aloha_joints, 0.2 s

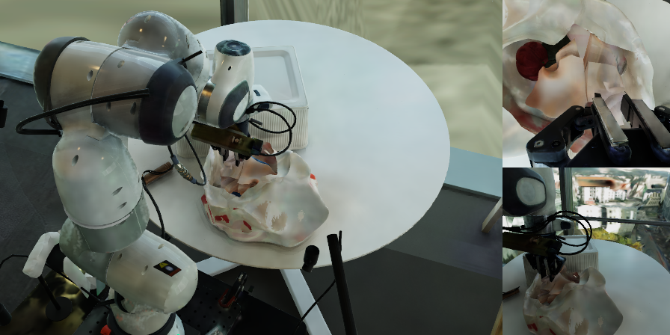R joints -1 -3 8 -148 2 145 -3, 433 63 159, -2 1 -100, -16 99 1, 25. Camera -307 -410 1200, 55 31 -77, 50 -87 1
[-0.009, -0.045, 0.146, -2.585, 0.034, 2.524, -0.057, 0.30]

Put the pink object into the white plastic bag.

[-0.013, 0.018, 0.143, -2.553, -0.005, 2.522, -0.034, 0.00]
